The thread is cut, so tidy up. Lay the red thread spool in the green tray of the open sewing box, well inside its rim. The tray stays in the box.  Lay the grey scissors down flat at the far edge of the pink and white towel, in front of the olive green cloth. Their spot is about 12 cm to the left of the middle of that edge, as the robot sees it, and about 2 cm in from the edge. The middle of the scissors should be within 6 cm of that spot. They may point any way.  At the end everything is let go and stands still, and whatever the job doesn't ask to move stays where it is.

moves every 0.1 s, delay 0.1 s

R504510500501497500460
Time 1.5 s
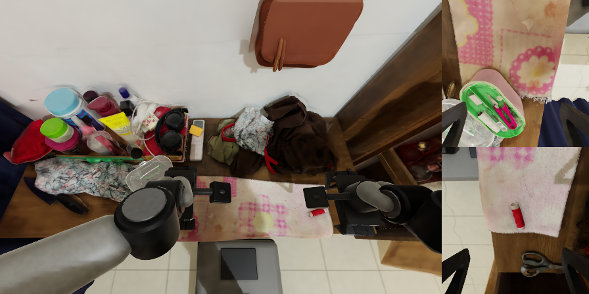C564 R571621268500600496501504600089e625533218 L476619271498600499502499400089e425531217

R507519499501493500460
R513537498501488500470
R514548497501485500490
R511547496501486500500e498513505
R505541496500488501500e497514508
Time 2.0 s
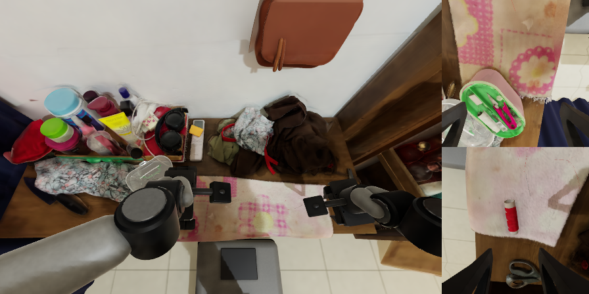C564 R578638268502600499483501598045e626536217 L476619271498600499502499400089e425531217

R498527500501492501500
R497517505502496501500
R495509501
R496505498
R496500501
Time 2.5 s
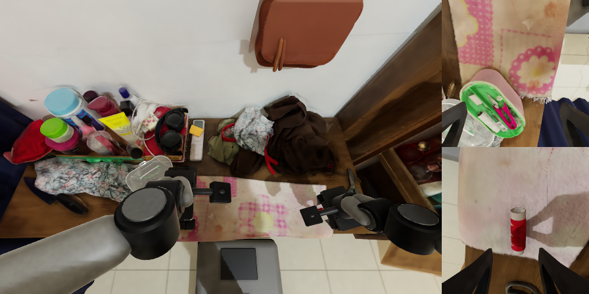C564 R578646268501600499476501597045e625540219 L476619271498600499502499400089e425531217

R497500501
R497500501
R497500501
R497500501
hold
hold
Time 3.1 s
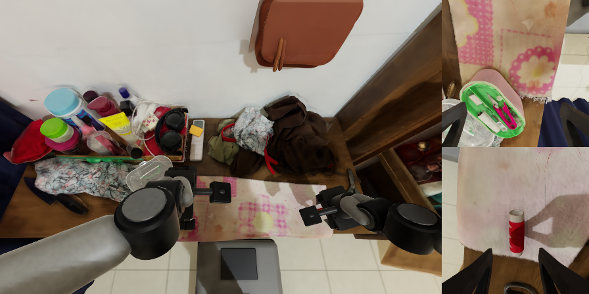C564 R577646268501600500475501597045e625541220 L476619271498600499502499400089e425531217

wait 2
R501508500
R501516502
R501522500
R500521499
R499515499
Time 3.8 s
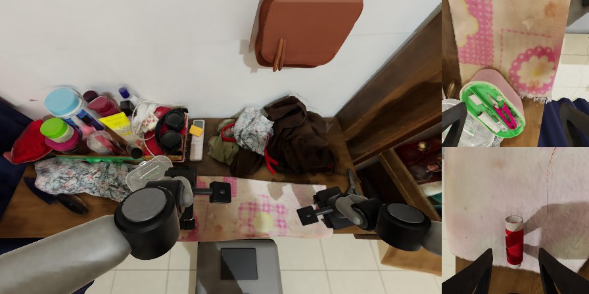C564 R578653269500600500475500597045e624545221 L476619271498600499502499400089e425531217

R500509500
R500503500
hold
hold
hold
R500500500500500499460
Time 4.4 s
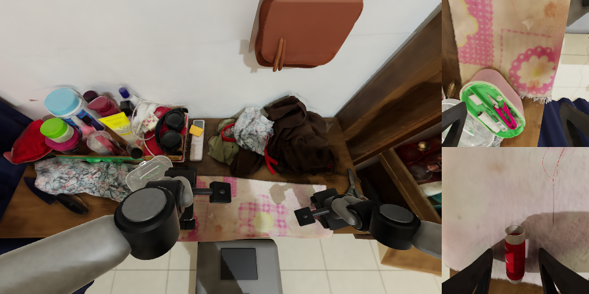C564 R578656269500600500475500597045e624547222 L476619271498600499502499400089e425531217

R500500500500500499460
R500500500500500500469
R501500500500501500488
R501500499500501500485
R500501499500500500485
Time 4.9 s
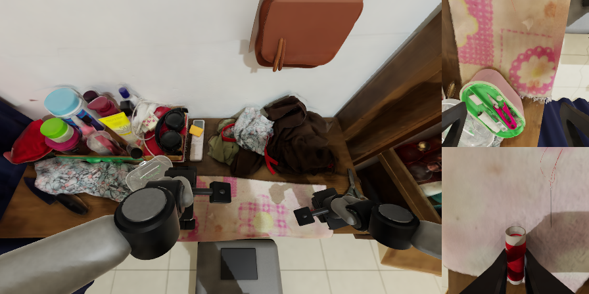C564 R577656269500600500475500597015e623546222 L476619271498600499502499400089e424529214

R500500500500500500485
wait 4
R495487500 L490494498
R490474501 L480488497
R473456503500498500490 L460480493
R463446506500496500490 L449476493
R448450507500493500490 L439477491
R438460508501492501490 L439481491
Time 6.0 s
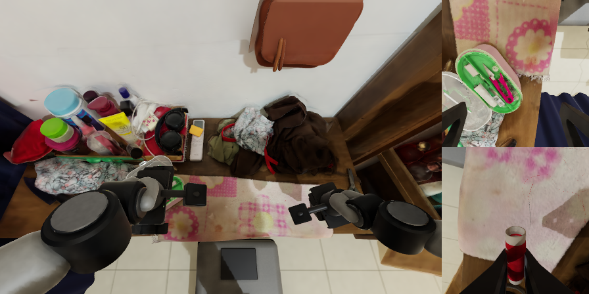C564 R564637271501600500472500596015e620543226 L459611268499600499501499400089e424519201

R429475505500492501490 L437485491
R427482506500491501490 L437487492
R425489507501491501490 L438489492
R426494508501492500490 L438490492
R425496506501492500490 L439492491
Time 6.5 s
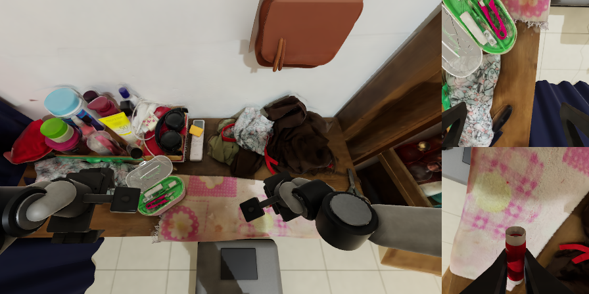C564 R530630273500600499461501592015e603549243 L429605265498600500501500400089e426509188

R424496506501491500490 L440494491
R425495506501491500490 L448496491
R425495506500492500490 L456496493
R424494505501492501490 L468498495
R424494505501491501490 L475499496
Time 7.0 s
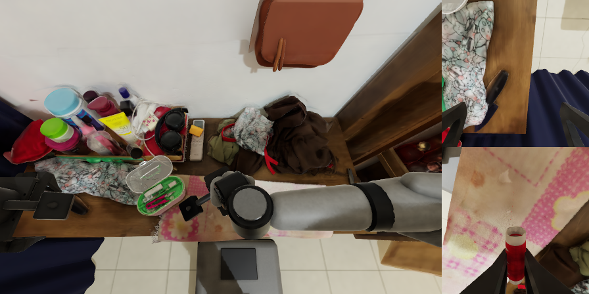C564 R495629277501600500451501587015e573555255 L404603261498600499503499400089e427507186

R424497504500492501490 L489500498
R424501503500494501490 L497500500
R434506500499496501490 L502500501
R444508497499497501490 L502500501
R464512497 L502500501
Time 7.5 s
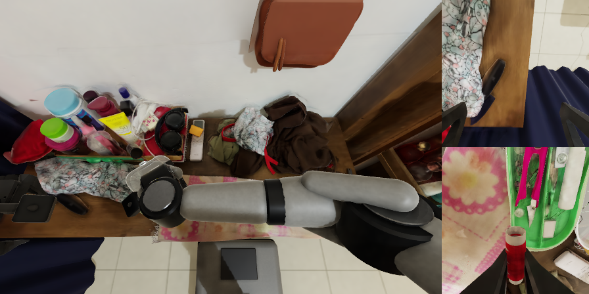C564 R464632280501600500444500583015e545558255 L400602260497600499503499400089e427507187

R478515497 L502500501
R490514499
R496511499
R498504500
R497500499
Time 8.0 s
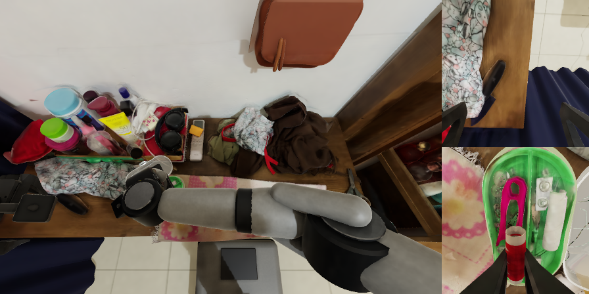C564 R459637279501600499444501583015e537560251 L401602260498600499503499400089e427507187

R498499500
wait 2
R499500501501499500522
R499500500501499500522
R499500500500500500520
hold
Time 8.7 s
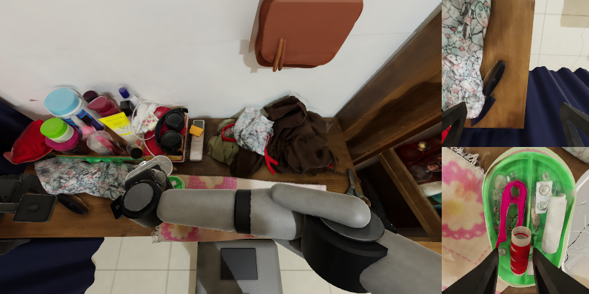C564 R458637279501600500444501583035e537560251 L401602260498600499503499400089e427507187

hold
hold
hold
R501492500
R501483500
R519467501
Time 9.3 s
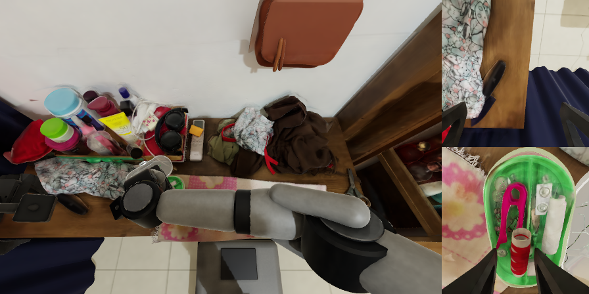C564 R458635279500600500443500582036e541559252 L401602260498600499503499400089e427507187

R540457504
R564472510501497498500
R576489514501494498500
R581502511499491498500
R580505510499490498500
